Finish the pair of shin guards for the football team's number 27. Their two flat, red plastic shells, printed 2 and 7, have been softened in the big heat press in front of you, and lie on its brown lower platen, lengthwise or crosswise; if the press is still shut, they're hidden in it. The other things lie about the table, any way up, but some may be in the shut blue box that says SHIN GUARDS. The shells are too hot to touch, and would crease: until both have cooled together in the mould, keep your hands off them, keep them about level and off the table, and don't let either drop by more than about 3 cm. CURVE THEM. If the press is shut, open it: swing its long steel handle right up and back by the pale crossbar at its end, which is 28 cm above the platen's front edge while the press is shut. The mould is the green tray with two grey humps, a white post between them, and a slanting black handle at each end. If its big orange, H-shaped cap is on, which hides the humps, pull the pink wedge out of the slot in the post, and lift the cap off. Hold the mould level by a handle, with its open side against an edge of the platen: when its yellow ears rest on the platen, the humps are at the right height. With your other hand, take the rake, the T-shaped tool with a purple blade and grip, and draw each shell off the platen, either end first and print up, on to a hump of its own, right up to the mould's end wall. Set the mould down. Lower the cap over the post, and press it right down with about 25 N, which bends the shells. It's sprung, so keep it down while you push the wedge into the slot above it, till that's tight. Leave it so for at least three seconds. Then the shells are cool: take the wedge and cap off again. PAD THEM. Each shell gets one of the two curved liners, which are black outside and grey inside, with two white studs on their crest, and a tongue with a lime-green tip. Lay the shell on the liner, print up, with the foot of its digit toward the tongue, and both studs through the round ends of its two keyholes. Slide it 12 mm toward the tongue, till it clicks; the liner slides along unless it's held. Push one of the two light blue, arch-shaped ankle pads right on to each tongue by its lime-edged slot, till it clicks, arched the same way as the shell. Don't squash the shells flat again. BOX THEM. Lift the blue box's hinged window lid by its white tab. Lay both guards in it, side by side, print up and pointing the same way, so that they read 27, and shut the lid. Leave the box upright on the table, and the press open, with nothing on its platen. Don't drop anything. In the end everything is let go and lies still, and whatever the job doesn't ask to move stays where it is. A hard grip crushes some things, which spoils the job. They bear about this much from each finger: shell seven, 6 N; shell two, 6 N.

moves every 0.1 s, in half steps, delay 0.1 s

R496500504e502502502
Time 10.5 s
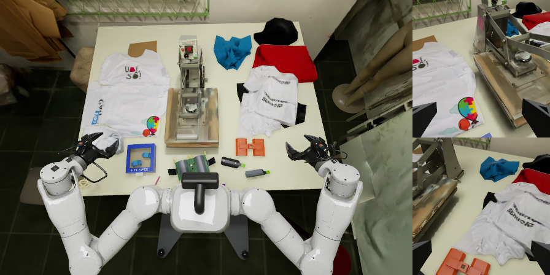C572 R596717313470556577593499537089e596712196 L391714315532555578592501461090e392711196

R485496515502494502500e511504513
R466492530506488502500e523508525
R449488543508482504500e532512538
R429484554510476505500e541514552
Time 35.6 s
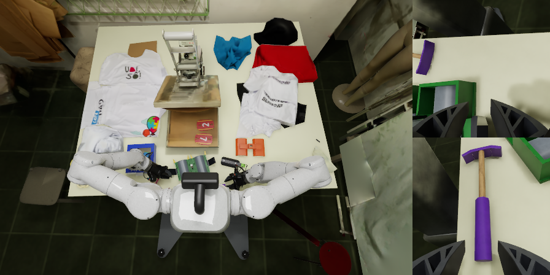C572 R525826274430570484501524597030e609712278 L441823284562574473421558477031e378701279

R480518497 L512522501e518514535
R478520495 L514524501
R478520495 L514524499
R478522495 L514524501
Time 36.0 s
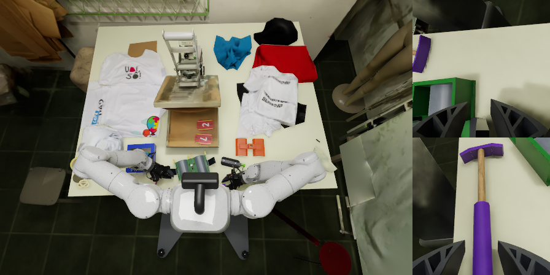C572 R521830274430570484501524597030e605716283 L444827285562574473421558477031e381704285

R478522495 L514524501
R480518495 L512522501
R488510497 L504514508
R496504500 L497508520
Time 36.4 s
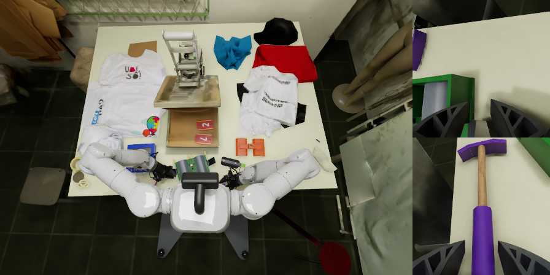C572 R517833273430570483501524597030e603719287 L446831287562574473421558477031e383707289

L494506528
L497504520
L498502508
hold
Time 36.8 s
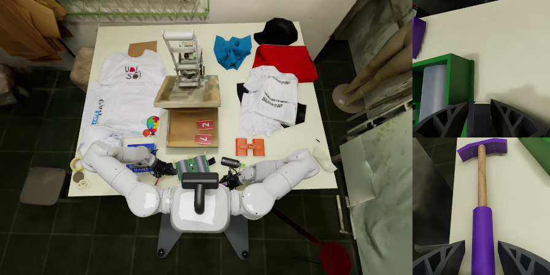C572 R517834273430570483501524597030e602719287 L445832291562574473421557477031e385708291

R500500500500500500470 L500502498498502500469
R500500500500500500470 L500502496498502500469
R500500500500500500482 L500502498500500500483
R500500500500500500482 L500500498500500500491
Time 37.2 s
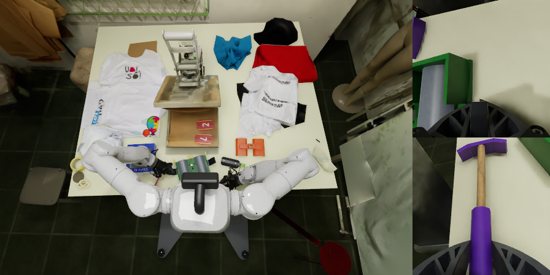C572 R517834273430570483501524597018e604718285 L445832291562574472421557478010e384706290

R500500500500500500482 L500500498500500500491
L500500498500500500491
R530466500 L510456493
R560432499 L523412487
R569416514 L532384500
R563414524 L532382510504496496491
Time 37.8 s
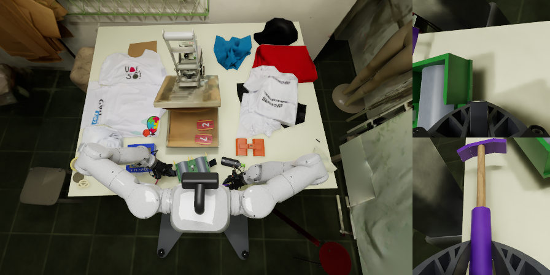C572 R527823273431570481500525597018e610711274 L448819287560574470420556477010e381700284

R541438524 L521428513504496496491
R515462519504506502490 L511470517504496496491e499480490
R511474513 L502494508e504490504
R514476509 L502496504
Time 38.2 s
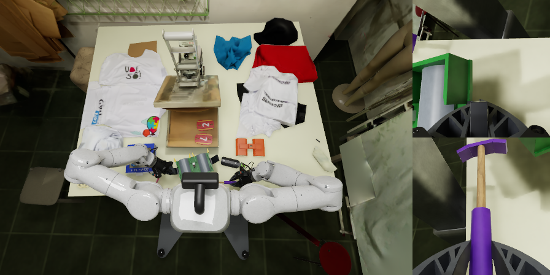C572 R533813276430569484502524597019e615704257 L450810288562574473422557476010e378694278

R520478505 L504496502
R520478503 L504498502
R518478505
R514482505
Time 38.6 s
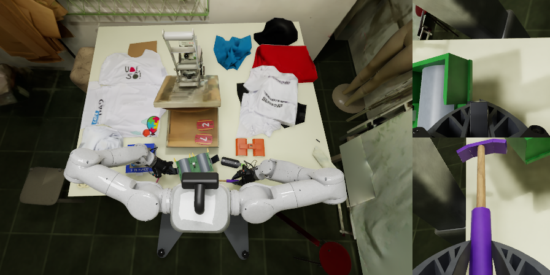C572 R537809278430570484502524597019e614695263 L450810288562573473422557476010e378693278

R514482507
R516478509
R518476509
R516478507
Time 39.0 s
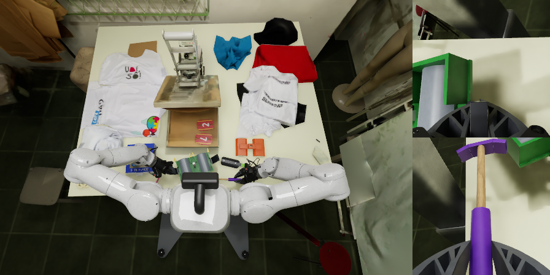C572 R540804280430570484502524597019e612689265 L450810289562573473422558476010e378693278

R516478507
R516476509
R518476509
R514482507
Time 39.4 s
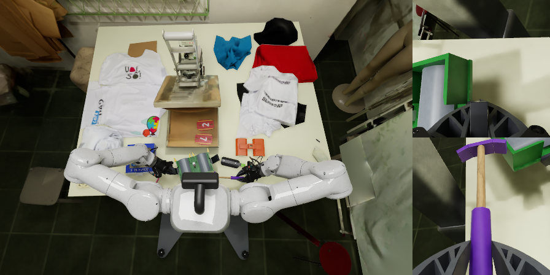C572 R543800281430570484501524597019e609683266 L450810289562573473422558476010e378693278

R509486513
R507484520500500498490
R507482526
R507484526500498496490
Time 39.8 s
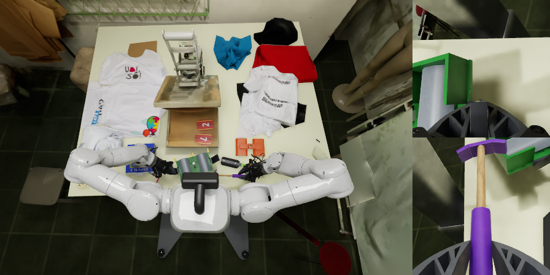C572 R544797285431570484502524597019e608679267 L450810289562573473422558476010e378693278

R507484524
R507482526
R509484527
R505488520
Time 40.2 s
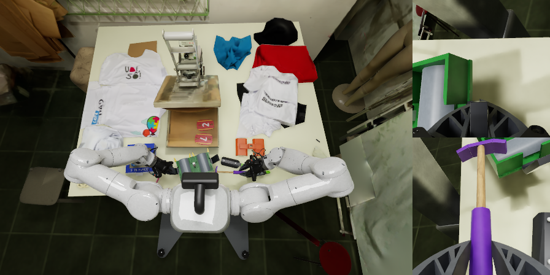C572 R545793289432571483501525597019e607677267 L450810289562573473422558476010e378693278

R501492520502500496490
R499494526
R494492530
R494496530500500498490
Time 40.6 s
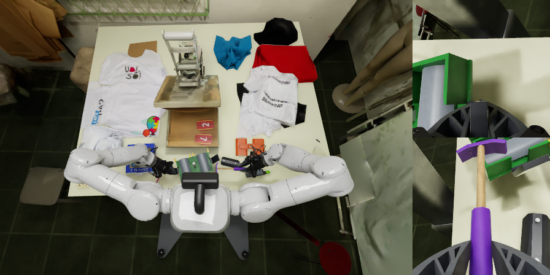C572 R545792294433572484502524597019e606677268 L450810289562573473422558476010e378693278

R494496528498500496490
R494494528
R496494530
R497496522500500498490
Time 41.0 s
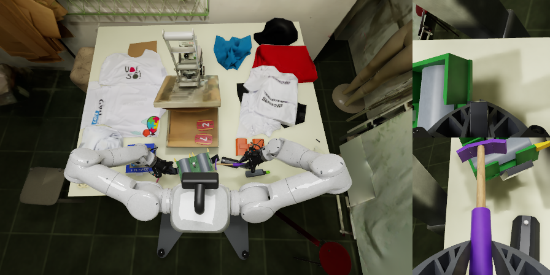C572 R544791300434573483502525597019e606678270 L450810289562573473422558476010e378693278

R497496522
R495496526500500496490
R496496530
R494496528
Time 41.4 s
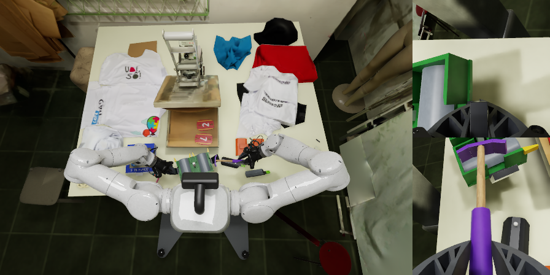C572 R543790305436575484503524597019e605678273 L450810289562573473422558476010e378693278

R496496528500498496490
R496496528
R494496530
R497498522500500498490
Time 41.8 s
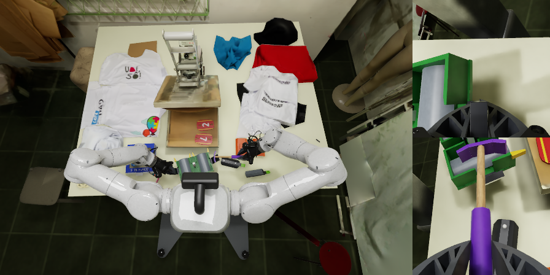C572 R542789311437576483503524597019e603678277 L450810289562573473422558476010e378693278

R497496522500500496490
R495496524
R494496528500500496490
R496496528
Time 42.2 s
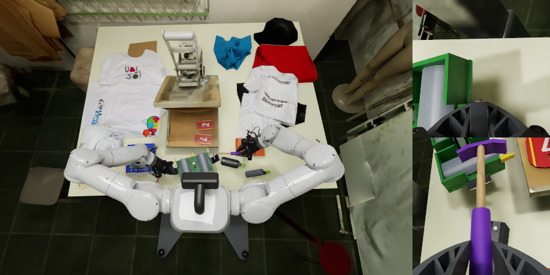C572 R541789316438577484504524597019e601678280 L450810289562573473422558476010e378693278

R494496530
R496496530500500496490
R496496528
R497496522
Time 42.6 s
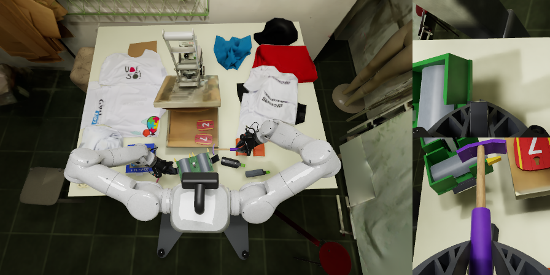C572 R540788322440578484504523597019e599678284 L450810289562573473422558476010e378693278

R497498522498500498490
R495498526
R494496530500498496490
R496496528
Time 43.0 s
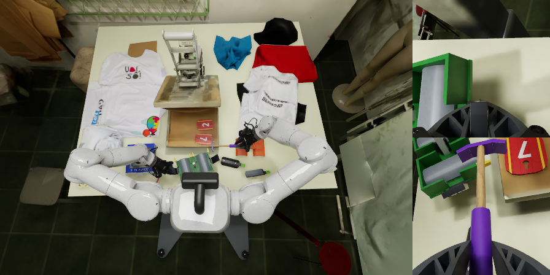C572 R539787327441579483504524597019e596678287 L450810289562573473422558476010e378693278

R494494528500500496490
R496496528
R494496528
R497498522500500496490
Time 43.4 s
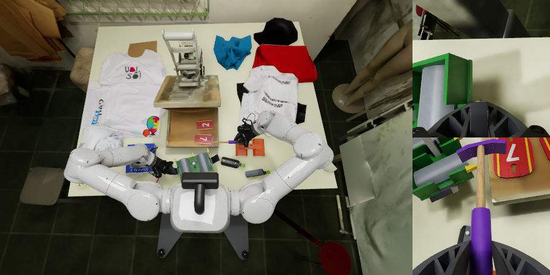C572 R538786333442580483505524597019e593678290 L450810289562573473422558476010e378693278

R497498520
R497496520
R497498520
R497498518500500498490
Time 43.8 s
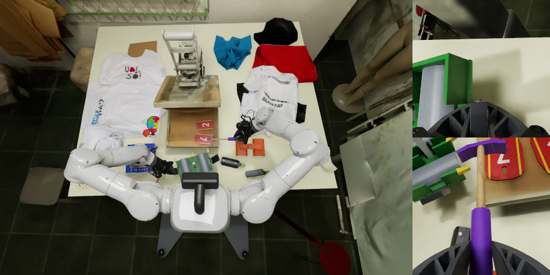C572 R538785337443581483505524597019e591678293 L450810289562573473422558476010e378693278

R497498514
R497498512
R499498512498500498490
R499498512
